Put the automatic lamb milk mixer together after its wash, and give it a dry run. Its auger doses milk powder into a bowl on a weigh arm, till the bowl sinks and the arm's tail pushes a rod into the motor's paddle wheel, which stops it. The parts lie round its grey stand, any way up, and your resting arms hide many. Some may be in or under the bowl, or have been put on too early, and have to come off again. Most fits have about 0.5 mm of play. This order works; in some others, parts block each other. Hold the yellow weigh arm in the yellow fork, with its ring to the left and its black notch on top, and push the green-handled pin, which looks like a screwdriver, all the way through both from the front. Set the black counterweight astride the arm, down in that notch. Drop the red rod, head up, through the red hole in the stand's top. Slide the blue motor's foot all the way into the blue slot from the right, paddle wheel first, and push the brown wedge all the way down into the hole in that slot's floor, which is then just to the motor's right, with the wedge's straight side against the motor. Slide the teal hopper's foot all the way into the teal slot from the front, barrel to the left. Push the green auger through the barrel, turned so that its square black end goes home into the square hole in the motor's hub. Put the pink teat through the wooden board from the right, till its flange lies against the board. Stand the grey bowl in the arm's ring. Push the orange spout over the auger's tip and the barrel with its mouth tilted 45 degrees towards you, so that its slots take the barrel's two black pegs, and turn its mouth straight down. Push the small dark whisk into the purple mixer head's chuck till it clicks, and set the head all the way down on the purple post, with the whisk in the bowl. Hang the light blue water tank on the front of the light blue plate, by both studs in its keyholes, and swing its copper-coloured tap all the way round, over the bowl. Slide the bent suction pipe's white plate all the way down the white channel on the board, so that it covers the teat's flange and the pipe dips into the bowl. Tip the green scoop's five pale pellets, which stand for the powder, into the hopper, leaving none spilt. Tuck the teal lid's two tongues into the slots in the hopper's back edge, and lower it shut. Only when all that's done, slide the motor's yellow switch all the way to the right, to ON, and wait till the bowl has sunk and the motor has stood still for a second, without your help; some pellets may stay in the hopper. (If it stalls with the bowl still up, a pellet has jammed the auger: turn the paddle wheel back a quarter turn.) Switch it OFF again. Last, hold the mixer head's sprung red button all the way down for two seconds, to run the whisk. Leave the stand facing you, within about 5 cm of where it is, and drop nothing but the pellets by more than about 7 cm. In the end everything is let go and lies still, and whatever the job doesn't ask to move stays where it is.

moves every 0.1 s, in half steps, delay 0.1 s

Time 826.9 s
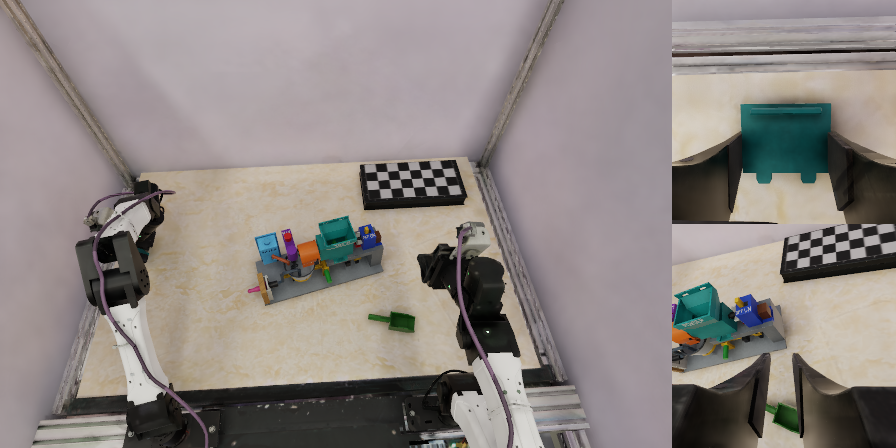C556 R552692360475528593595528517025 L356743391430571497495499600077

R467484495488498531519 L502452499
R452476493481500543513 L502442499501506496490
R443466490479500550500 L501434504502512493490
R443450490480502554500 L502432508506522492490
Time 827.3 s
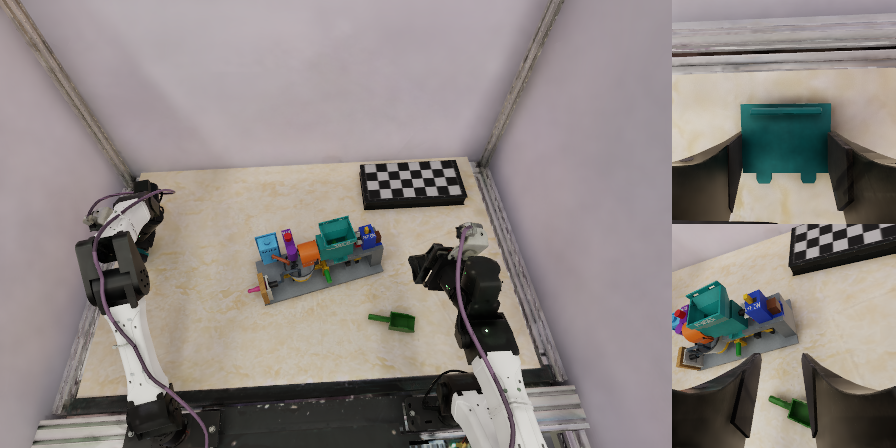C556 R548693358471532590591540515043 L356742390431573496496502600077

R449440490483504555500 L501426510509528489490
R449440488483506555500 L505424511511534488490
R448442486481506556500 L506430515513538488490
R446444487479506556500 L511436518513542488490
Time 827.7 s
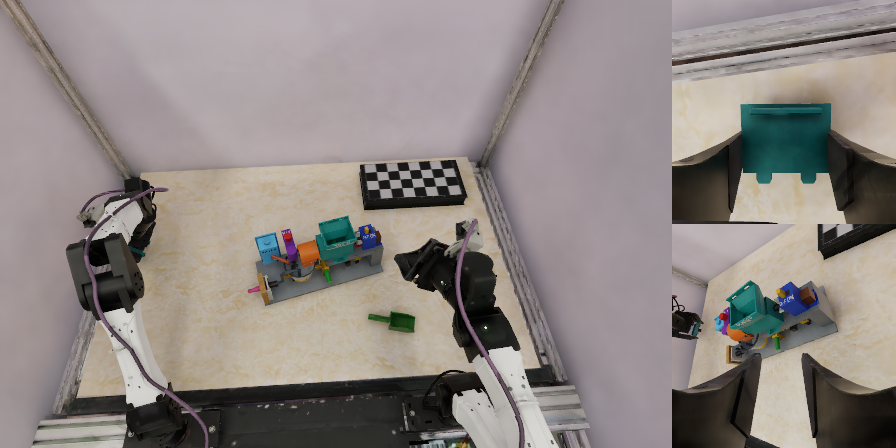C556 R539689356463533587578562510043 L357738389437577503508503600077

R451442489479508556500 L518442520513546488490
R454442493479508556500 L523440520516550489490
R455442495481508556500 L525436522518552491490
R454442501481508556500 L530432523520554490490
